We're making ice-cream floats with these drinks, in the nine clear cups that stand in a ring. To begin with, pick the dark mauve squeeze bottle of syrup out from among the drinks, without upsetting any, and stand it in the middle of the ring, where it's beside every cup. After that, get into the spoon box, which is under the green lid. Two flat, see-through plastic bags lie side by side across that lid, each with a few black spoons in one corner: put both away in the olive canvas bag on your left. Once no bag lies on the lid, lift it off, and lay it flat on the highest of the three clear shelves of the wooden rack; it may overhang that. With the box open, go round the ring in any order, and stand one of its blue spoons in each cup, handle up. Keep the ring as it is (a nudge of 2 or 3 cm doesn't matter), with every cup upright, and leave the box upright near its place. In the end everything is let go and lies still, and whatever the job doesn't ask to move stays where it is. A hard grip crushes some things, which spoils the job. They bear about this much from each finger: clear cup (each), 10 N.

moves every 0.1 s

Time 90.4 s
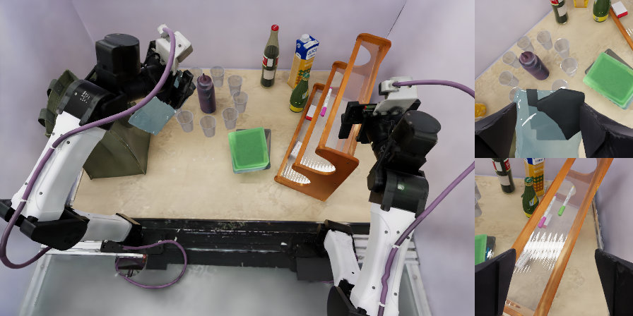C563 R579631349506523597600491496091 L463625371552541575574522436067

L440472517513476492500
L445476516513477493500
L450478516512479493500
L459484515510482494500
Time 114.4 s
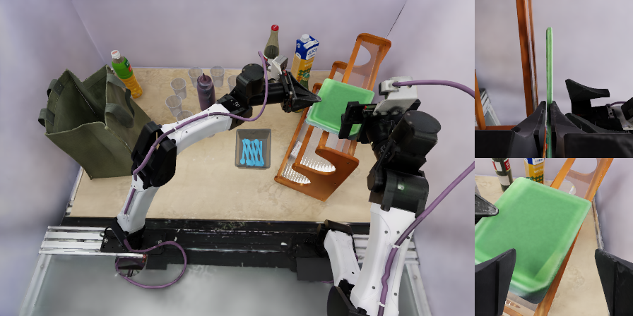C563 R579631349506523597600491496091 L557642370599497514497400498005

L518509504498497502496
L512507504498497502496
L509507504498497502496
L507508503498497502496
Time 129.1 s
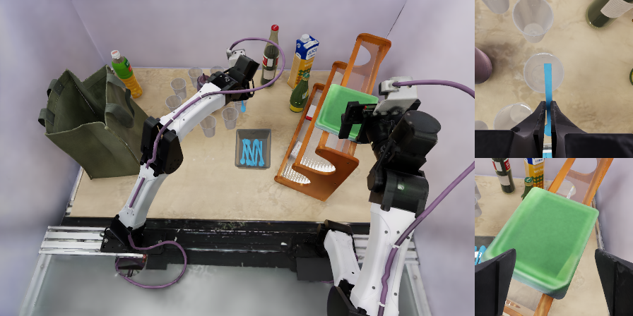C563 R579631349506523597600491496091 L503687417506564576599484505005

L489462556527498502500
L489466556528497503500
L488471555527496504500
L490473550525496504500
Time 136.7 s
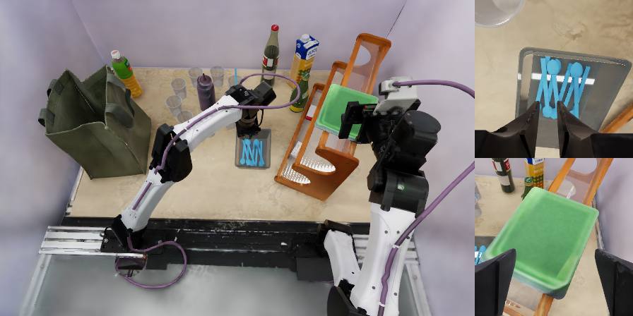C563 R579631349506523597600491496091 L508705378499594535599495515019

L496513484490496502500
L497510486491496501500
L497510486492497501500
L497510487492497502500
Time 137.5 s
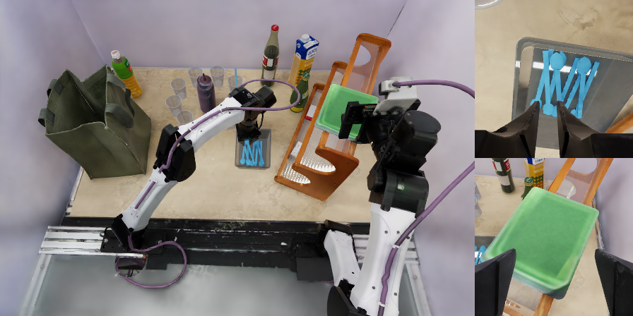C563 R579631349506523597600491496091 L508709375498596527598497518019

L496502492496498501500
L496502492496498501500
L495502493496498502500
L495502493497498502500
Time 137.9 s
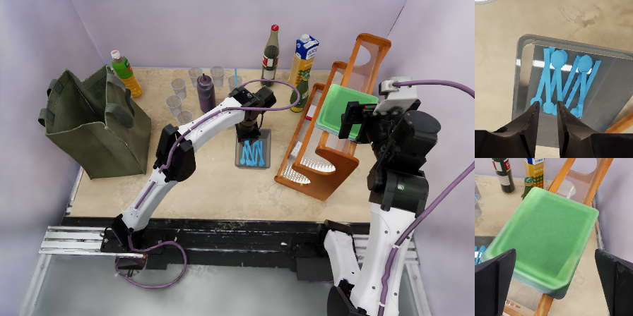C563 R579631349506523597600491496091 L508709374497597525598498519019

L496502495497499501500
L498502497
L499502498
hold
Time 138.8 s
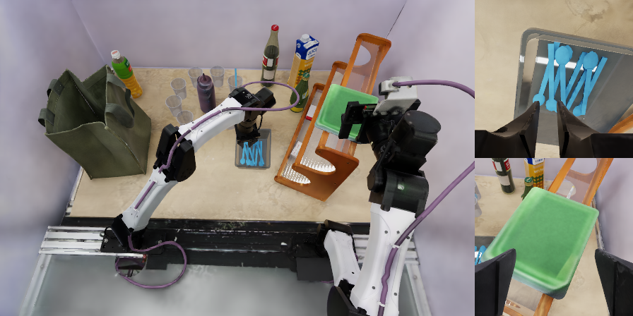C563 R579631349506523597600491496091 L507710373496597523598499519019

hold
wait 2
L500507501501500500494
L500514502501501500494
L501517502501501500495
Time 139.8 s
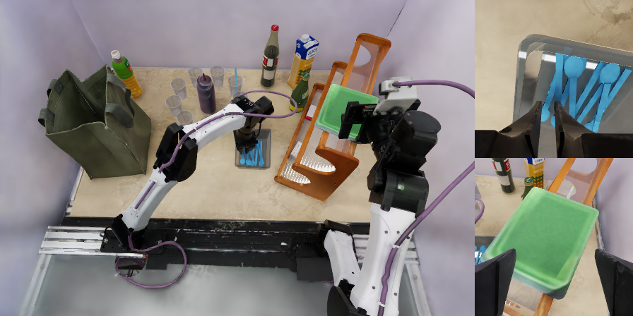C563 R579631349506523597600491496091 L506719371493598520598503519014

L506498508504501496500
L507498508505501496500
L507501509505501496500
L508501508504501497500
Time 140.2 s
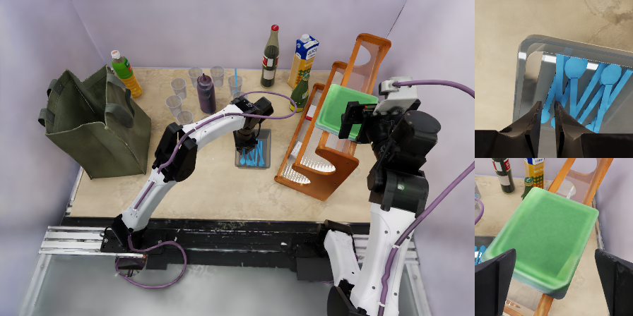C563 R579631349506523597600491496091 L506720371493598520598503519014

L507501508504501497500
L507501508504500497500
L507501508504500497500
L507501509504500497500
L506501509504501497500
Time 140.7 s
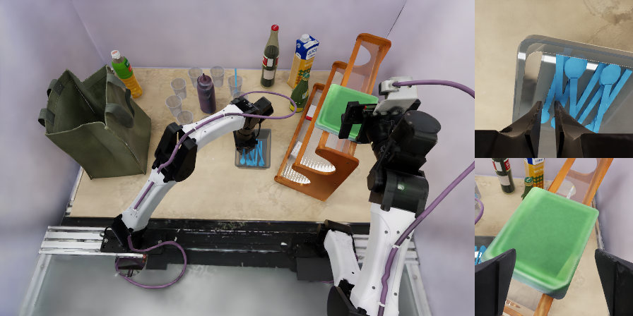C563 R579631349506523597600491496091 L506720371494598521598502519014

L506501508503501497500
L505501506503500498500
L504501504
L502501502
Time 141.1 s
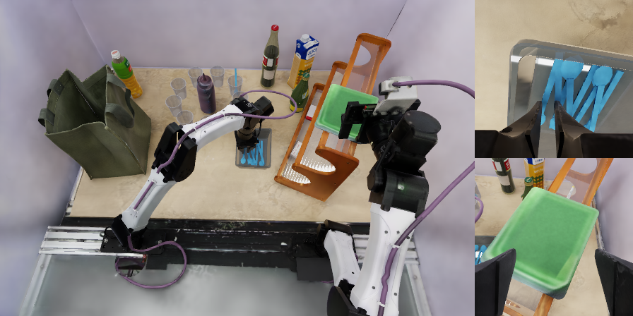C563 R579631349506523597600491496091 L508720373497597523598499518014

L500501502
L498501501
L497502499
L497502498
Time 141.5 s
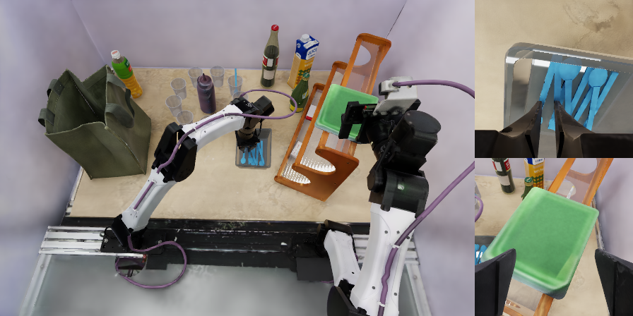C563 R579631349506523597600491496091 L508720374498597524598497519014

L497502498
L497502498
L496502498
L497502498
L497501498
L502494499499500502505
L507487500499500502505
L507487500499500501496
L506488499
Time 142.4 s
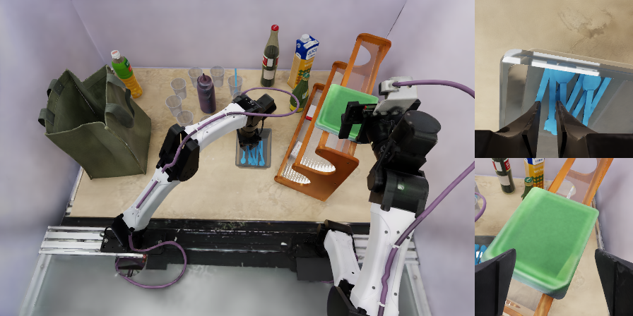C563 R579631349506523597600491496091 L509719375496597524598499520014

L502490495
L503490497
L505490499
L507490500
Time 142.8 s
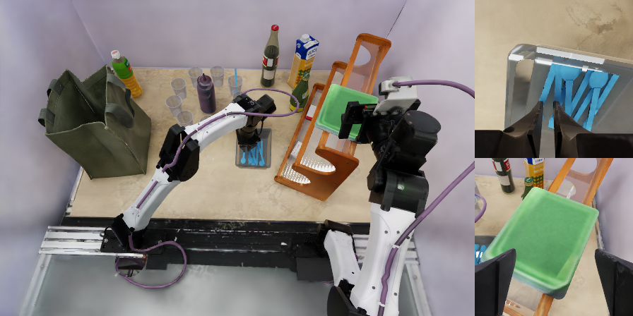C563 R579631349506523597600491496091 L508719374494597523598501520011

L507494500
L506499500
L503504499
L501508500
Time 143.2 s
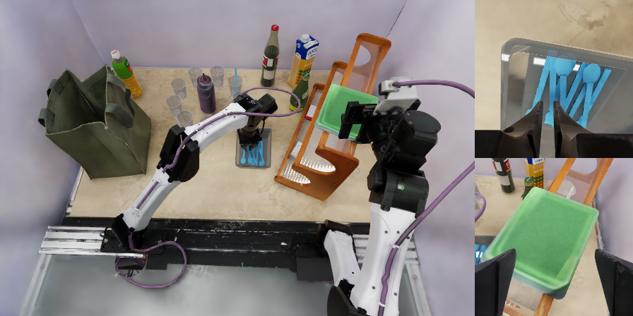C563 R579631349506523597600491496091 L510717374496597524598500519011

L501511501
L501510500
L501507501
L501505501
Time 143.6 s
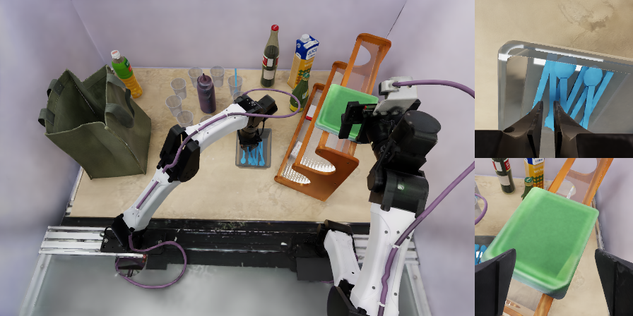C563 R579631349506523597600491496091 L510719374495597524598500519011

L501505501
L501505500
L501504500
L501503500
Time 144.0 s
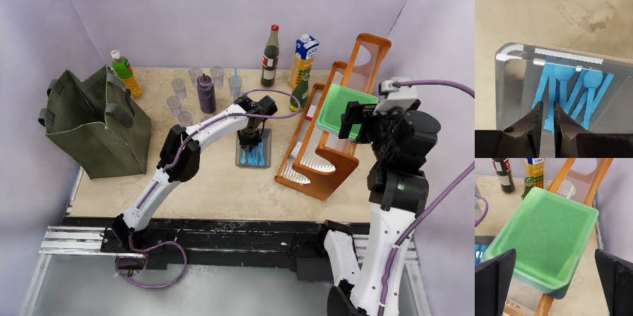C563 R579631349506523597600491496091 L510720374495597524598500519011

hold
hold
hold
L499502498
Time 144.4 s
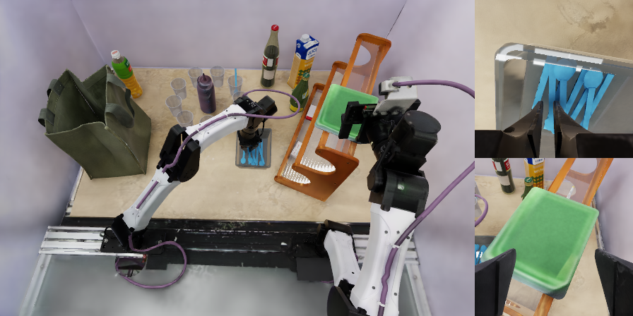C563 R579631349506523597600491496091 L510720374496597524598500519011

L497502497499500501500
L495502495
L493502493497500502500
L493502493497500502500
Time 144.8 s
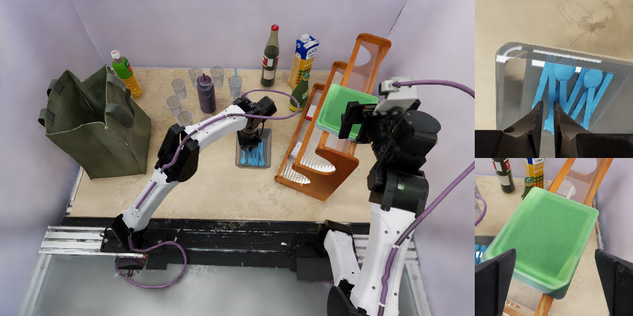C563 R579631349506523597600491496091 L510720374497597525598498519011

L493501493497500503500
L493497493497500502500
L493492493
L493490494498500501507
L494487494499500501507
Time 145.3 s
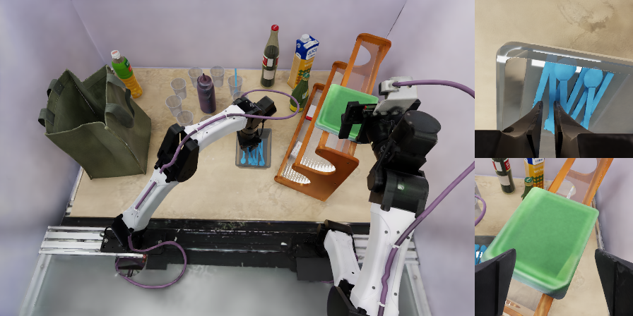C563 R579631349506523597600491496091 L509720374497597525598498519015

L495488495499500501505
L498489498
L498489498
L498489498
L498489498
L498489498
L498489498
L498489498
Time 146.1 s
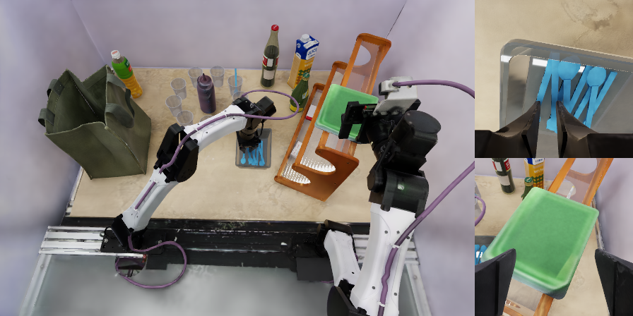C563 R579631349506523597600491496091 L509720373496597524598499519018

L499489498
L500490500
L501493501
L501496501
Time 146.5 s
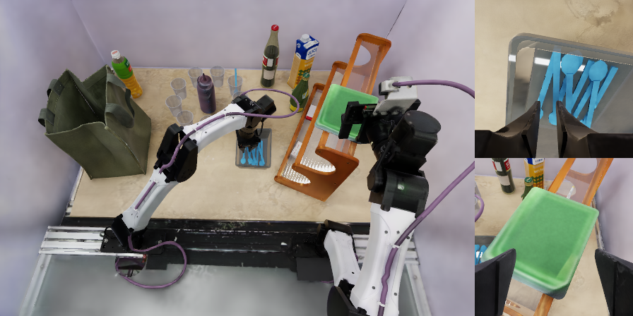C563 R579631349506523597600491496091 L508718372495597523598500519018

L501497501
L502497501
L502497501
L502498501
L502498501
L501498501
L501498501
L501498501
L501498501
L501498501
L503500503501500498500
L505501505
L505501505
L504504504
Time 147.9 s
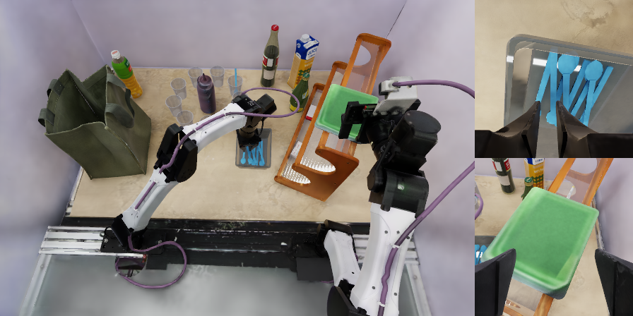C563 R579631349506523597600491496091 L509717373497597525598499519018

L503509503500500500500
L502512501
L501514501
L501516501498500502500
L501516501
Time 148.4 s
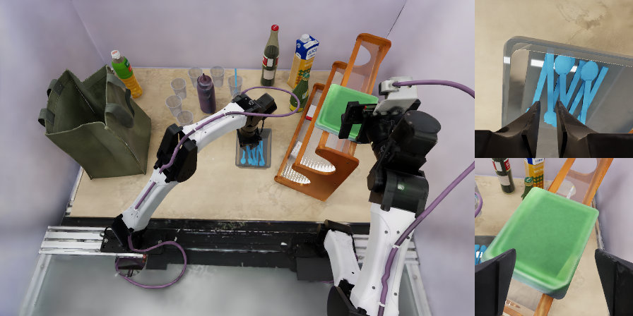C563 R579631349506523597600491496091 L510716374498597526598497519018

L500516500
L497521498497500503500
L495525495496500504500
L495525495495500504500
L495525495495500504500
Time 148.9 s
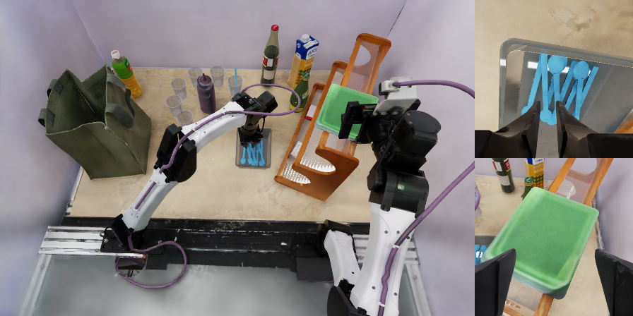C563 R579631349506523597600491496091 L511715375499596527598495519018

L495524495496500504500
L495521496496500504500
L497513497497500503500
L499504500
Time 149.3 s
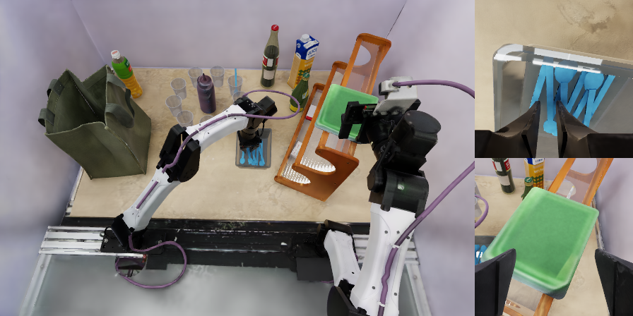C563 R579631349506523597600491496091 L510720374496597524598500519018

hold
hold
hold
hold
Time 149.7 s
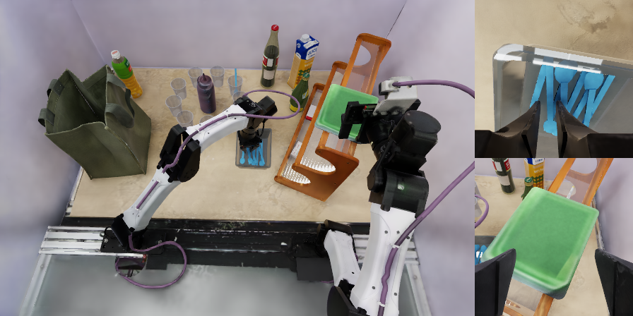C563 R579631349506523597600491496091 L510720374496597523598500519018

hold
hold
hold
L501499500500501500494
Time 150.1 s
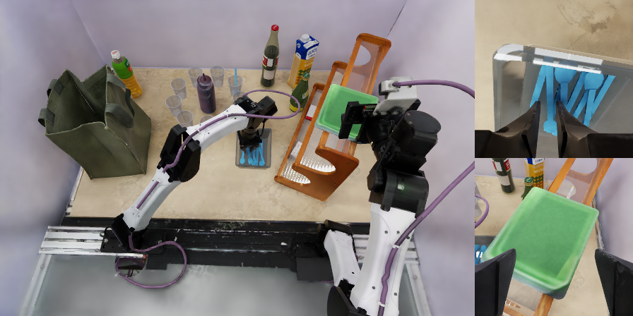C563 R579631349506523597600491496091 L510720374496597523598500519017

L501499500501501499494
L500500500500501500491
L499500500500500500493
L498500500500500501494
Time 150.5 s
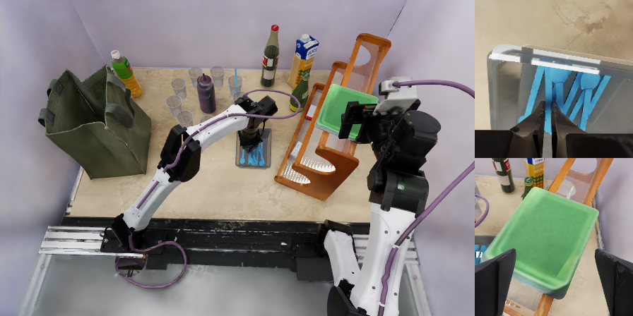C563 R579631349506523597600491496091 L511720374497597523598499519006

L498500499500500501495
L498500499500500501495
L497500499
L497489499502500500504
L497478499503500498500
L497463499505500496500
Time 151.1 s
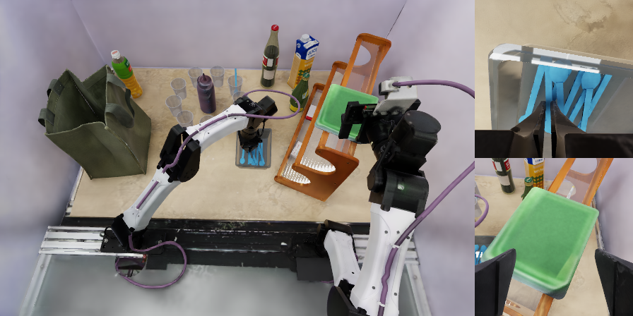C563 R579631349506523597600491496091 L510720373496597523598499519005

L497448499507500494500
L500443502508500492500
L502440503509500491500
L502452504508500493500
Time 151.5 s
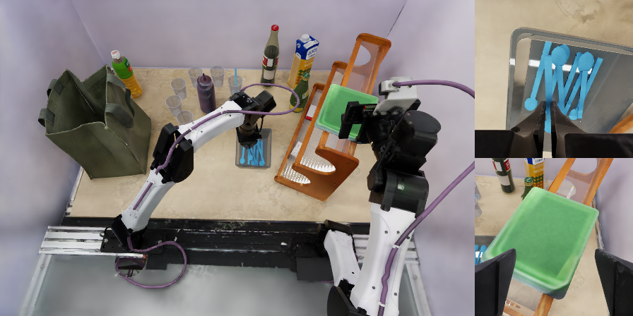C563 R579631349506523597600491496091 L510711373501596527598494519005

L501467502505500495500
L500479501504500497500
L499483501503500498500
L500483501503500498500
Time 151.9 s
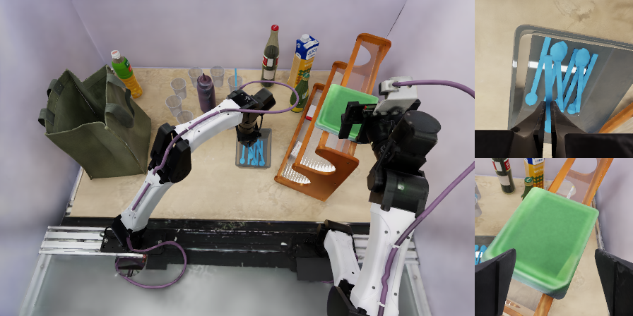C563 R579631349506523597600491496091 L510709373501596528598493519005

L501481502504500497500
L501481502504500497500
L501482502503500497500
L501487503503500498500
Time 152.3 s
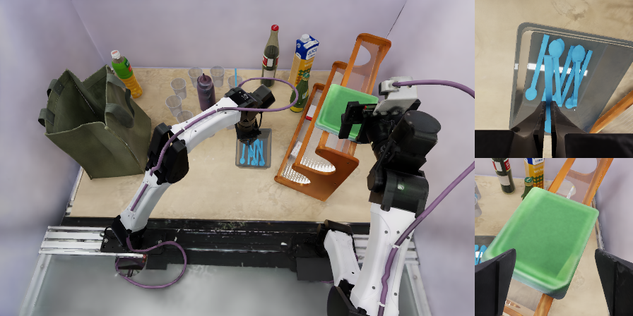C563 R579631349506523597600491496091 L510704373504595530598490519005

L501496502
L501503501
L500504501
L501504501
L501504501
L501504501
L501504501
L501504501
L501504501
L501504501
L500493508506504499500
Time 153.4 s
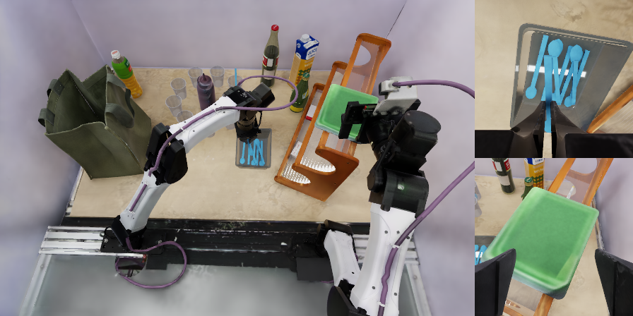C563 R579631349506523597600491496091 L510703374504595531598490519005

L499482516512508498500
L497475526518511498500
L496465532522513496500
L498457542526514494500
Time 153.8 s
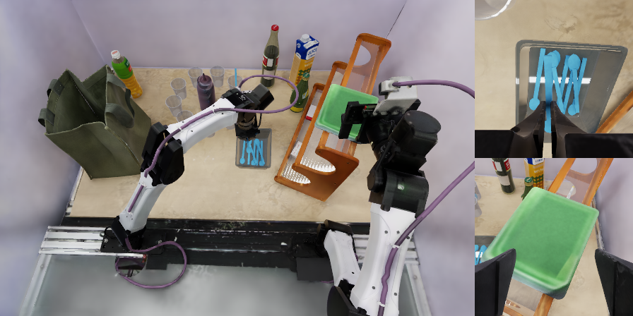C563 R579631349506523597600491496091 L509702377508591540599489506005

L496457550528514494500
L495461556529513494500
L496466557528512495500
L499471545522509496500
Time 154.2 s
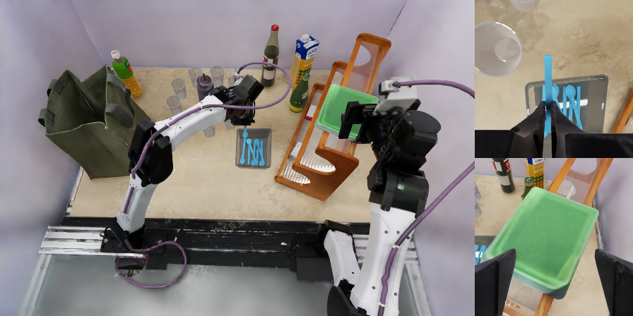C563 R579631349506523597600491496091 L507696391517580557599486492005

L501467545522509495500
L501464545523510495500
L500467539520509495500
L498465541521509495500
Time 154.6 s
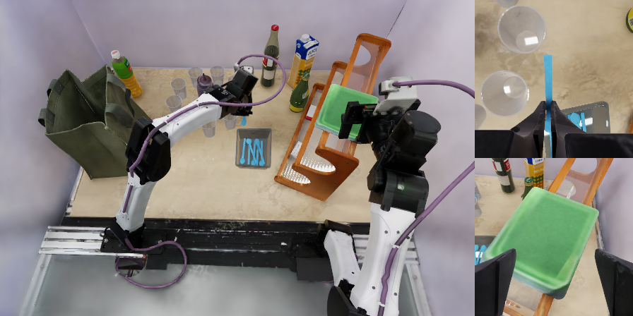C563 R579631349506523597600491496091 L506693402522570568597487482005

L500459544523510494500
L503462536521510494500
L503461538522511494500
L503462541524512495500
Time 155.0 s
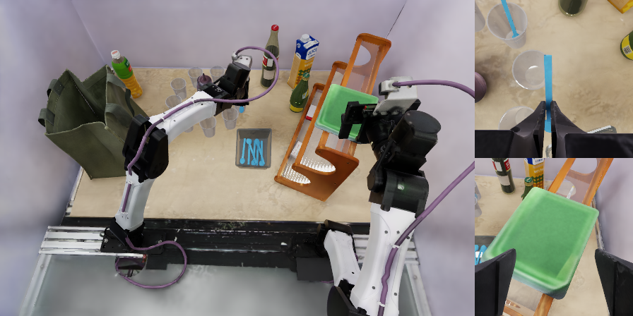C563 R579631349506523597600491496091 L505688413528558576596489473005

L505466532520511495500
L505472534521512496500
L505480534521514497500
L507495531521515499500
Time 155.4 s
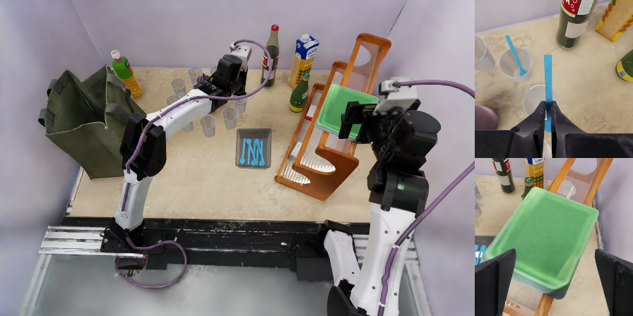C563 R579631349506523597600491496091 L505680422536543583593493464005

L507508529519515500500
L507524519514512501500
L509533510510510500500
L509531503507508499500
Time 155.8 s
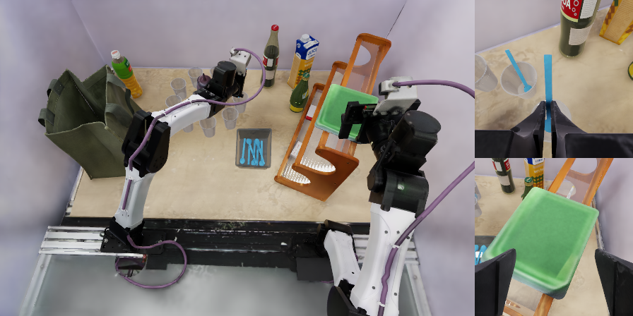C563 R579631349506523597600491496091 L505688427541537584590500456005

L509524501506506497500
L509516501506505496500
L508508502505505496500
L508508501504504496500
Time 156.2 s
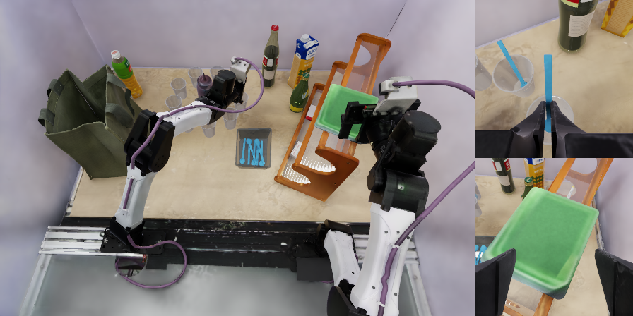C563 R579631349506523597600491496091 L505694427542534584589502455005

L508510500503504496500
L507513499503504497500
L507516498502504497500
L506516497502504497500
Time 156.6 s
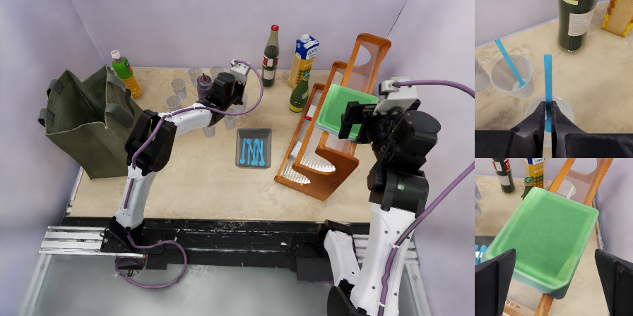C563 R579631349506523597600491496091 L505696427542533584589501455005

L506514497501504497500
L507512498502504497500
L507508499502504497514
L507507498502504497510
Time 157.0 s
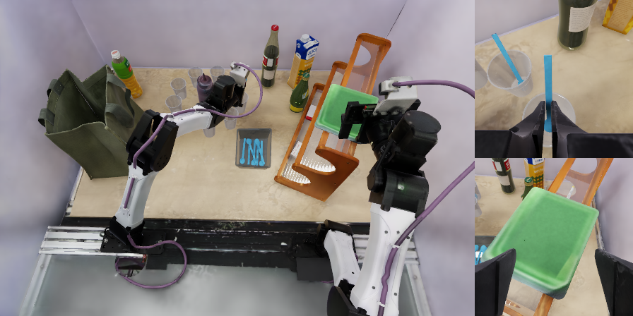C563 R579631349506523597600491496091 L505698427543533584589501455011

L506506498501504497508
L507505498501504498500
L507505498501504498500
L507505498501504498500
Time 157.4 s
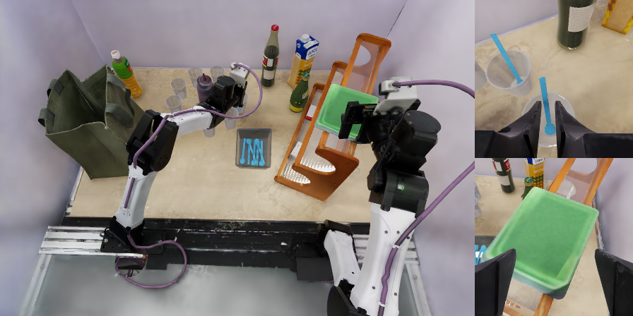C563 R579631349506523597600491496091 L505699427543532584589501454015

L505505498501503498500
L503504499
L502502499
L501499500
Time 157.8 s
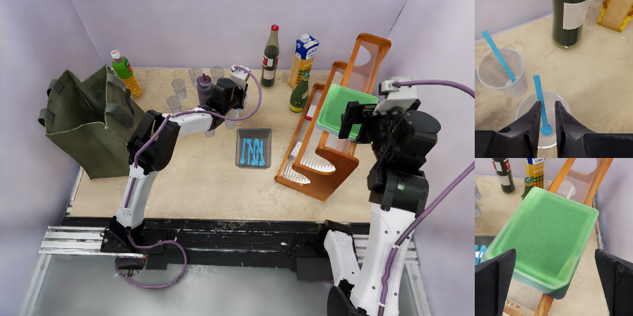C563 R579631349506523597600491496091 L506700427546531583588500452015

L501498500
hold
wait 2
L497485497
L495471493
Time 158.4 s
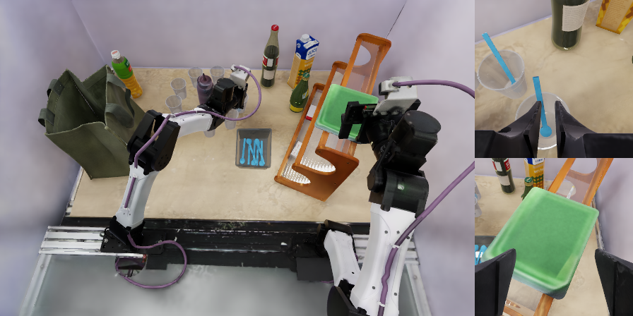C563 R579631349506523597600491496091 L506700427546531583587500452015

L492459488499501502500
L489446483500502503500
L489439482502506506500
L492442481504510510500
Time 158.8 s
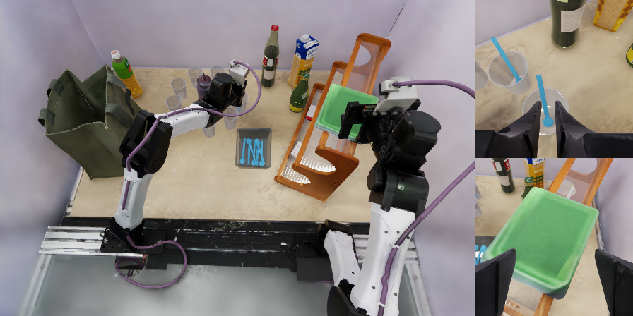C563 R579631349506523597600491496091 L505691423547533582586503449015

L495459481504514515500
L496477481502516520500
L498488481501518522500
L499488480502519522500
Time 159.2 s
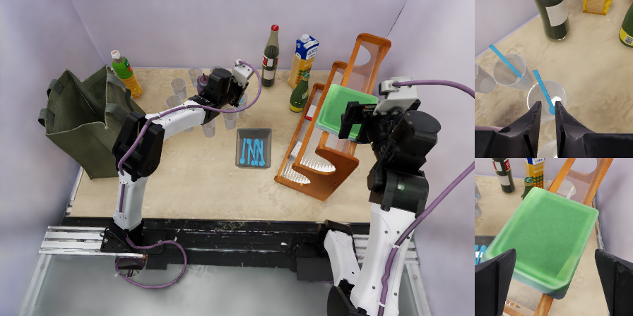C563 R579631349506523597600491496091 L504690418552541575576517437015

L502481480504520521500
L505474480505521519500
L507471479506521518500
L508470478506522518500
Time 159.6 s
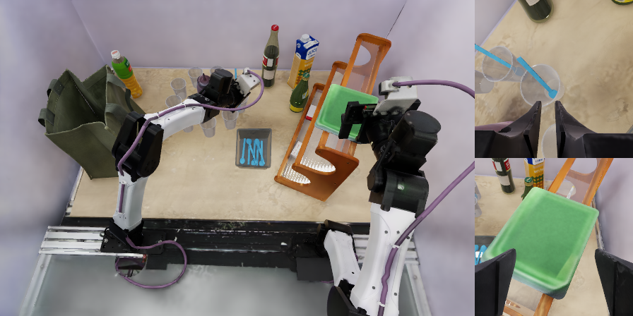C563 R579631349506523597600491496091 L503694414555552565559530425015

L511474475505522518500
L513477472505523517500
L514480470504524517500
L512483469504524517500
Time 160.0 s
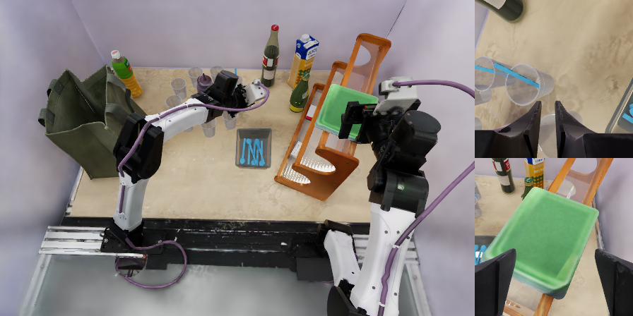C563 R579631349506523597600491496091 L506696407557562554536540416015

L511482469504524517500
L512482470504524516500
L512484468503524516500
L512485468503524516500
